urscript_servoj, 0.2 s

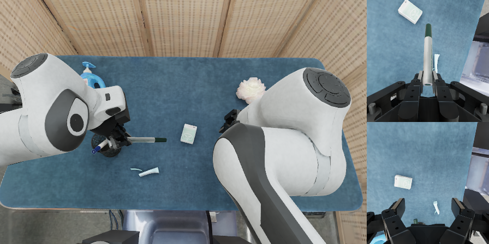R joints 11 -32 1 -153 16 123 46, 360 -131 281, 1 22 -97, -100 -3 -2, 74. L joints -2 -20 -3 -149 -22 124 31, 381 156 228, -9 -28 -95, -92 -34 19, 14. Camera 201 -21 832, 37 1 -93, 5 -100 1
servoj([0.1865, -0.5598, 0.0240, -2.6617, 0.2744, 2.1451, 0.8112]) # right
rq_move(33) # right
servoj([-0.0426, -0.3435, -0.0512, -2.6074, -0.3827, 2.1607, 0.5435]) # left
rq_move(213) # left

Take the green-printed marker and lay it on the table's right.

servoj([0.2514, -0.4459, 0.0282, -2.6220, 0.3887, 2.2200, 0.8009]) # right
servoj([-0.1017, -0.3557, -0.0557, -2.6352, -0.4568, 2.2331, 0.6744]) # left
rq_move(255) # left
